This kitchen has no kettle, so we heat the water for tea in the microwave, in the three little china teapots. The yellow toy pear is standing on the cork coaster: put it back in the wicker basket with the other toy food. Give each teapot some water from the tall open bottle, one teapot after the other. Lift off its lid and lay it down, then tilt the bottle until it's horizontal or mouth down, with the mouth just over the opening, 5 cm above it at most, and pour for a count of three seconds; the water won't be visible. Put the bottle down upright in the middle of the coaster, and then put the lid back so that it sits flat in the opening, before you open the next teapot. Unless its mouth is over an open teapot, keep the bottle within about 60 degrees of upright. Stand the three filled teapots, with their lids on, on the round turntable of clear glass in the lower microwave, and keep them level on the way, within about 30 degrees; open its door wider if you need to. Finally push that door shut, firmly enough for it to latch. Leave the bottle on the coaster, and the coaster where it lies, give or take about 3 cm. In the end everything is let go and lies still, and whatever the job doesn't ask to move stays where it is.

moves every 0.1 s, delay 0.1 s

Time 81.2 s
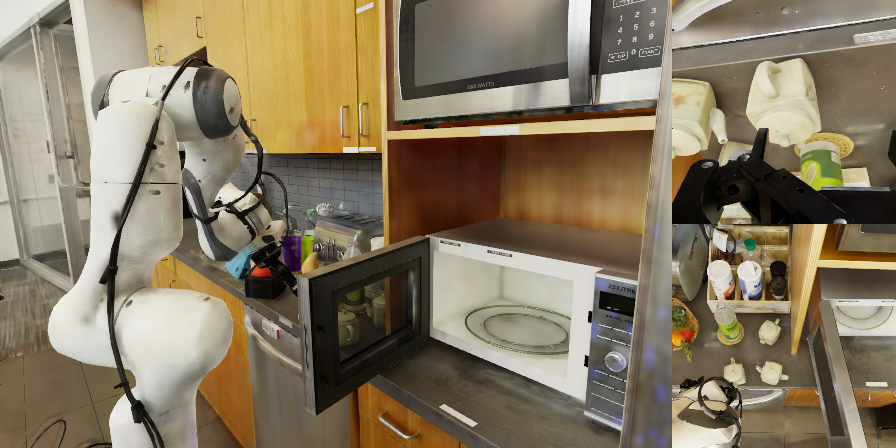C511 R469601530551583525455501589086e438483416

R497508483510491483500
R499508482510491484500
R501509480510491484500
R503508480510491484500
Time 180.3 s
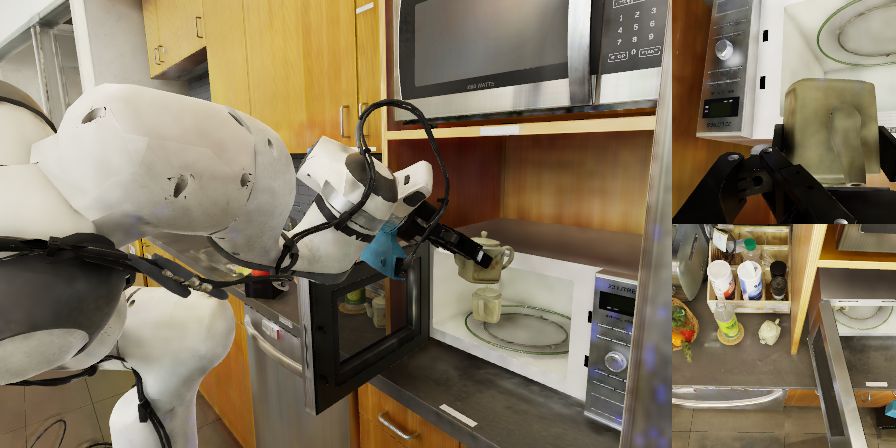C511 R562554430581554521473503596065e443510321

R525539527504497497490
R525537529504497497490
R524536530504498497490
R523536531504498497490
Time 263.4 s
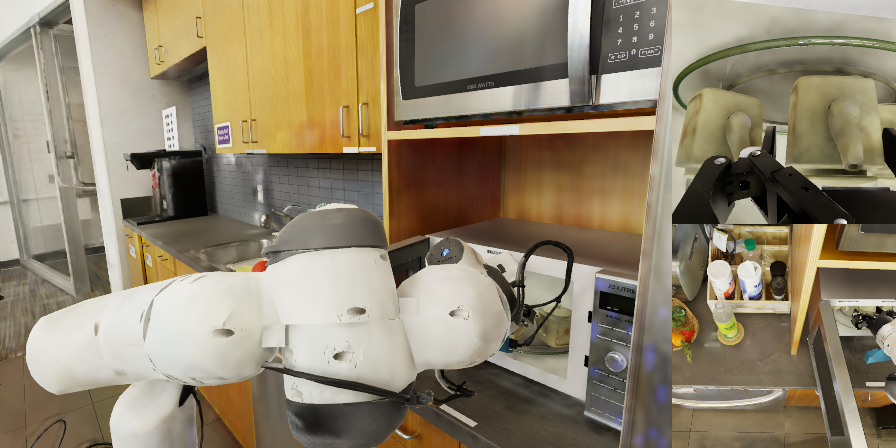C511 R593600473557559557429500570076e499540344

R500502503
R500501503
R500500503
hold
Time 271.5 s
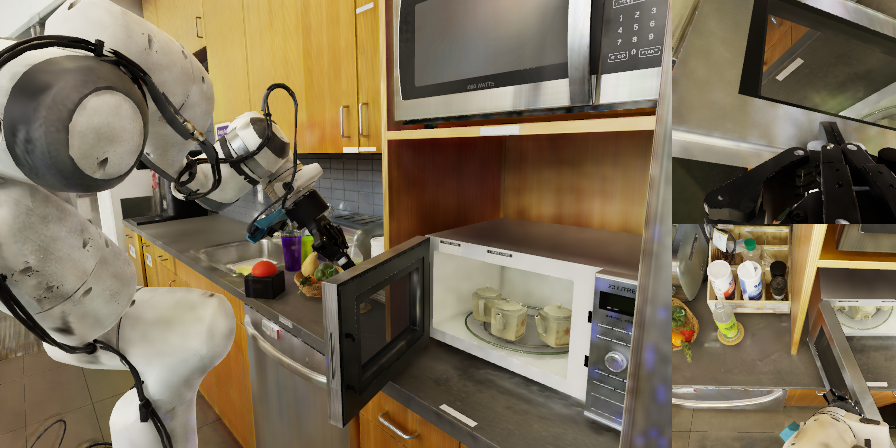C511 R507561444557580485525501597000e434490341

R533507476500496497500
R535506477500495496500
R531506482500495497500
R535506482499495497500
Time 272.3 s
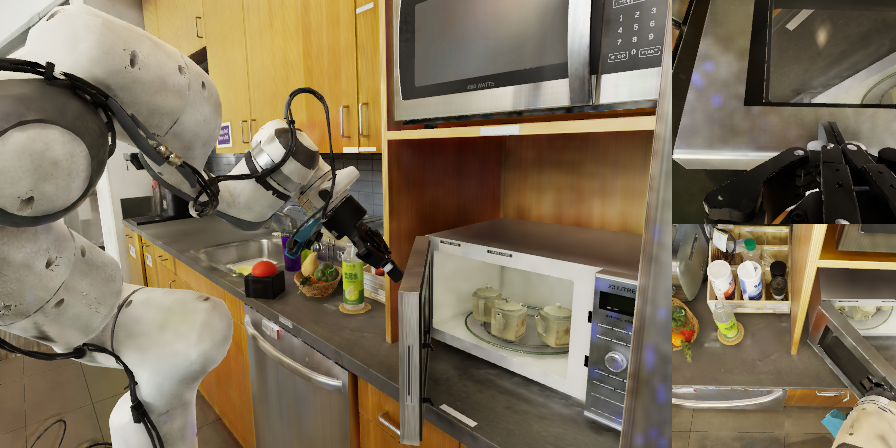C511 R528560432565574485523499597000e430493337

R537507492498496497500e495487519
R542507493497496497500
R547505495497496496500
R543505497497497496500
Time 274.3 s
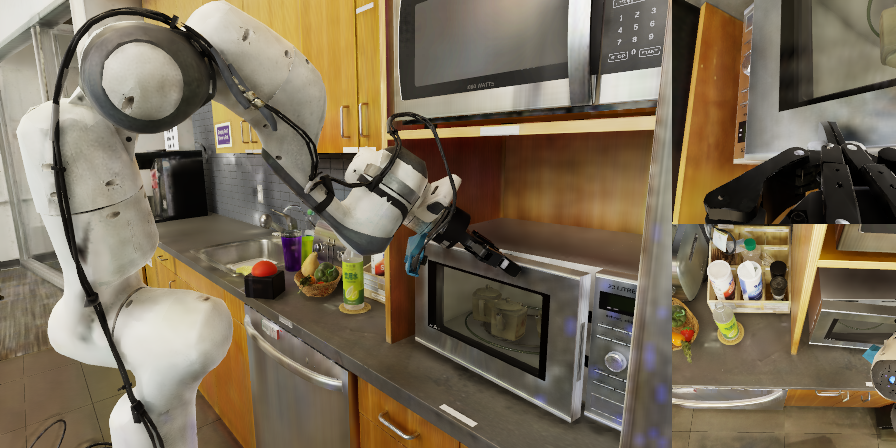C511 R580560435581557486517500599000e446479375

R520507516
R522506518
R523505520
R520505518
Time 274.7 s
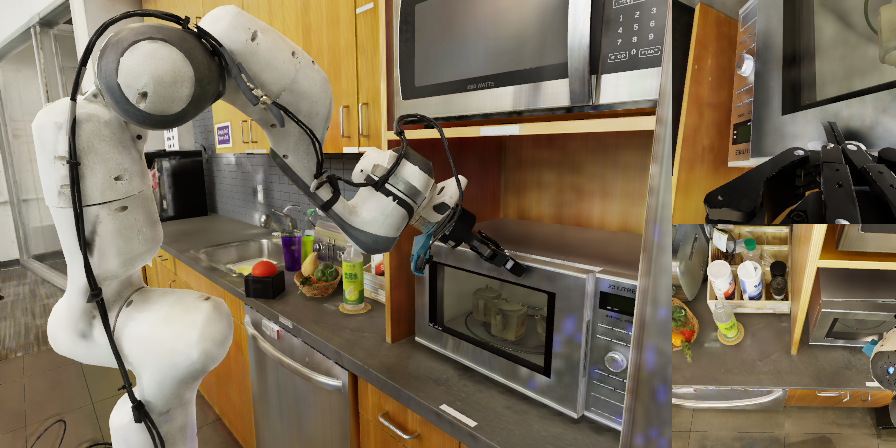C511 R583561437580558485518499598000e448479379

R517505515499497500500
R512505513499497500500
R509505510
R497502503
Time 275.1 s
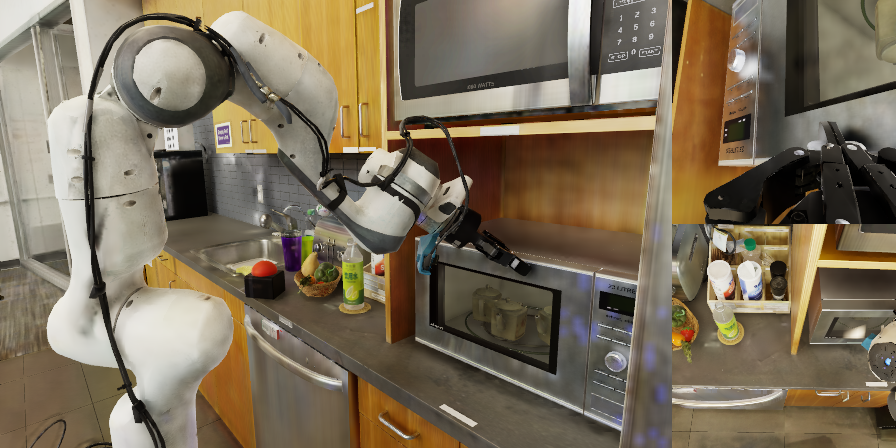C511 R586561438581557485518500598000e449479384

R488499495
R476495487501497501540
R465490479501498501540
R466490481502497501540e477502448
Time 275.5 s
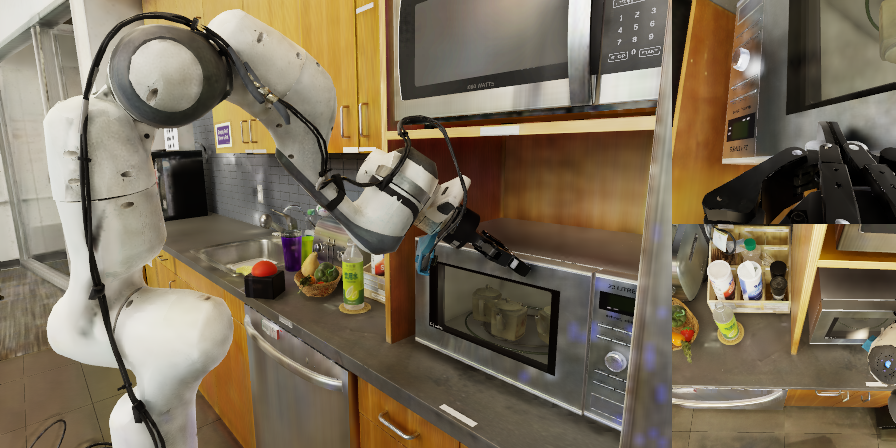C511 R585561437581556484518502598007e448479381

R461483478502497501540e470506439
R457479472501497502540
R458479472500497502540
R460480474500496502540
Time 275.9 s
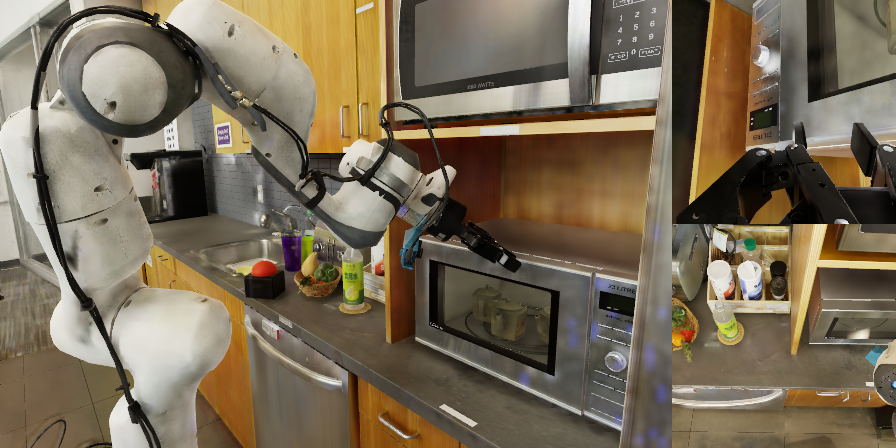C511 R577555431581556484519500598043e442480368

R469489481500496502538
R477497488499497503529
R485503493499497503520
R489506496498498502511
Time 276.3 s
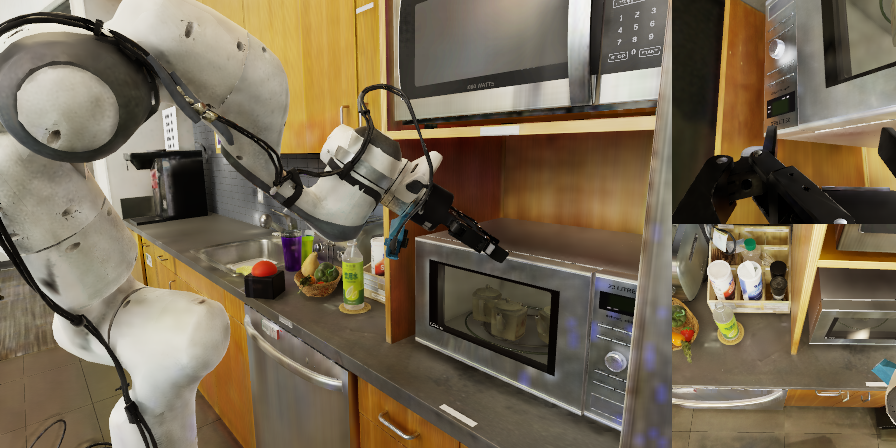C511 R570549427582556486518498598079e436483356

R492507497498498502500
R493507497498498502500
R494505497498499502500
R496503498
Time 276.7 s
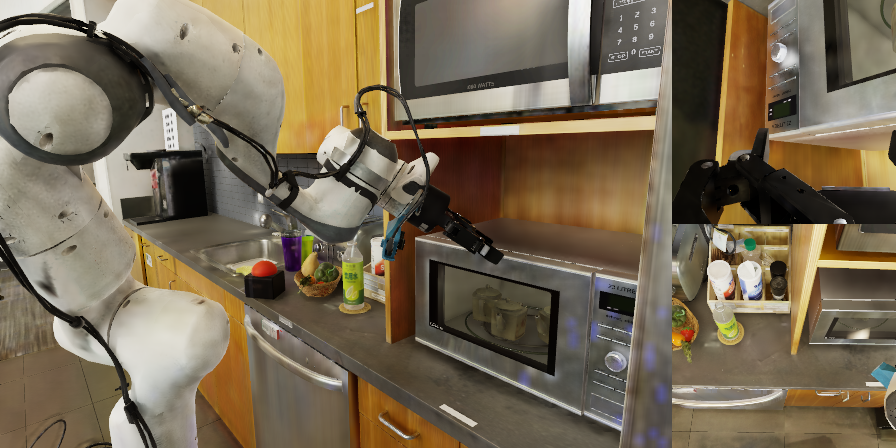C511 R569550426581556486517500599086e435483355

R497501500
hold
hold
hold
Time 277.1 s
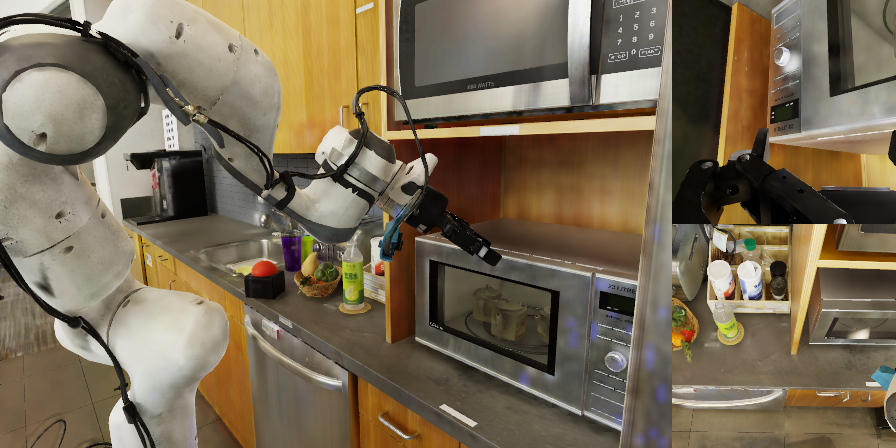C511 R568551426581557486517501599086e434483355

hold
hold
hold
hold
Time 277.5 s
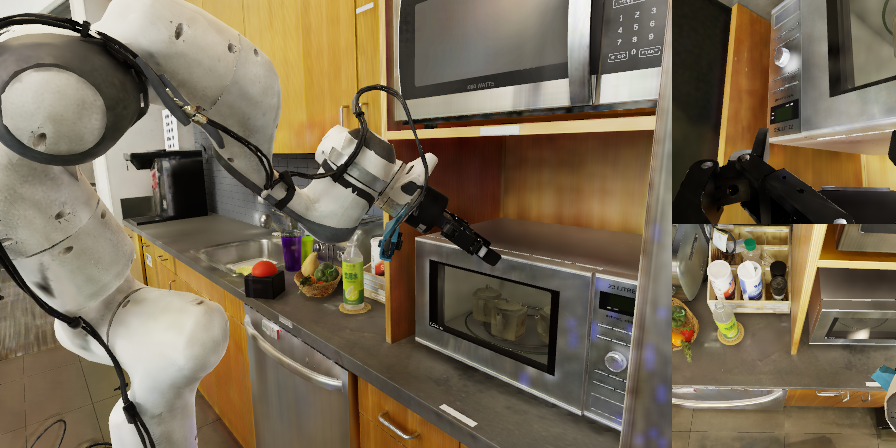C511 R568551426581557486517501599086e434483355

hold
hold
hold
hold
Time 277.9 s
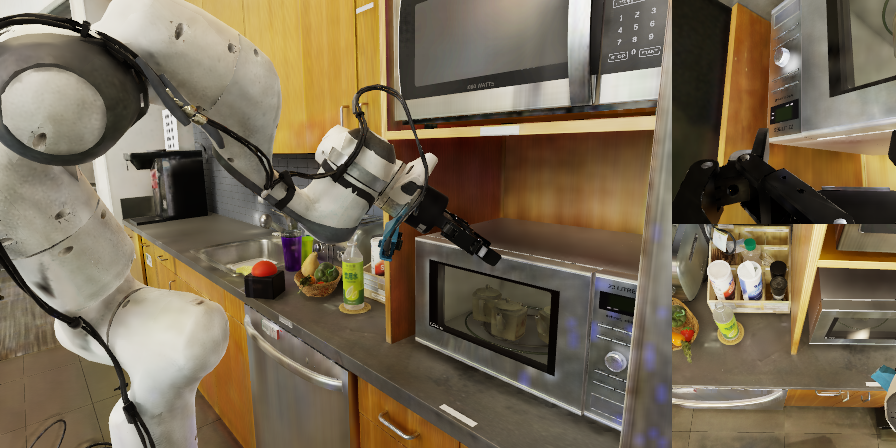C511 R568551426581557486517501599086e434483355

hold
hold
hold
hold
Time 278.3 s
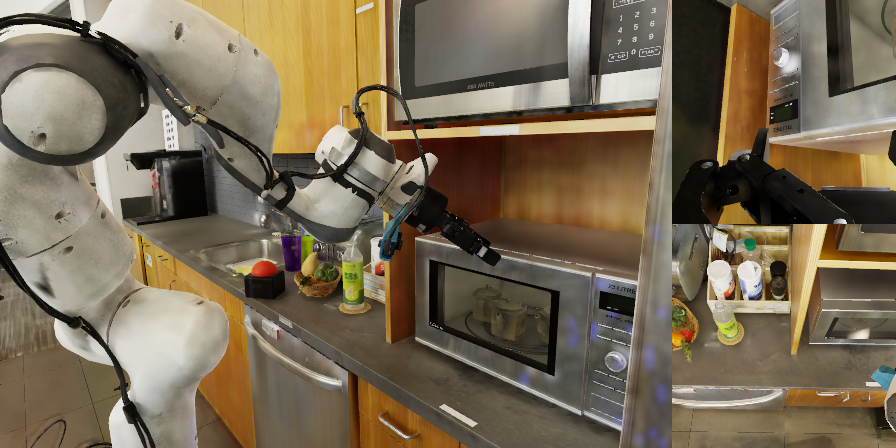C511 R568551426581557486516500599086e434483355

done
